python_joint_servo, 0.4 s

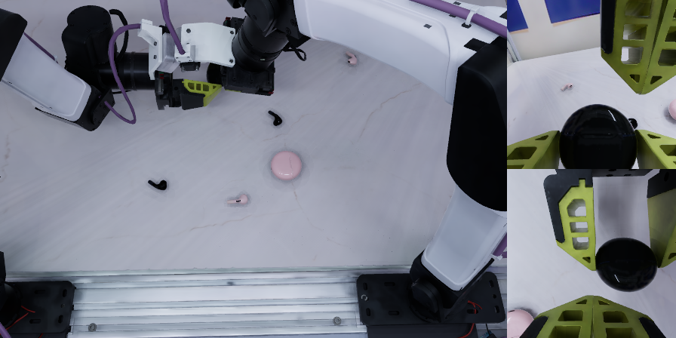R joints 40 102 82 -49 -7 -49, 306 -31 126, 18 31 -93, 98 -2 18, 0. L joints -22 124 48 66 65 19, 339 -1 98, 3 -100 -9, -99 -2 -16, 50. Camera -98 -51 706, 41 -1 -91, -2 -100 0
right.servo_j([0.691, 1.782, 1.426, -0.861, -0.119, -0.860])
right.gripper.move(0.000)
left.servo_j([-0.388, 2.158, 0.842, 1.145, 1.139, 0.337])
left.gripper.move(0.050)

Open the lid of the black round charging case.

right.servo_j([0.684, 1.713, 1.420, -0.771, -0.142, -0.843])
right.gripper.move(0.001)
left.servo_j([-0.400, 2.188, 0.887, 1.280, 1.221, 0.312])
left.gripper.move(0.008)
